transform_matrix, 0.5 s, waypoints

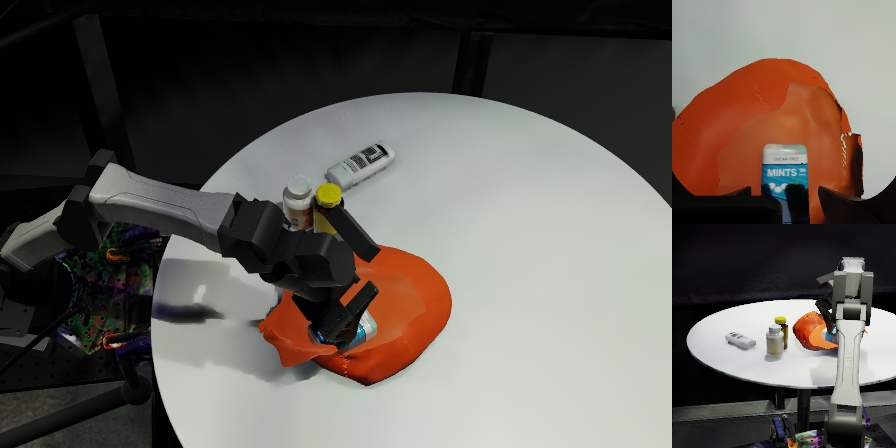R 541 -95 60, 55 25 -80, 58 -80 15, 74. Camera 583 -723 1172, -4 58 -81, 100 8 1
matrix: 0.603 0.578 0.550 0.541 0.545 -0.802 0.246 -0.095 0.583 0.151 -0.798 0.060; gripper: 0.074

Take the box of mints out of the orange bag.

matrix: 0.617 0.576 0.537 0.554 0.556 -0.801 0.220 -0.091 0.557 0.163 -0.815 0.037
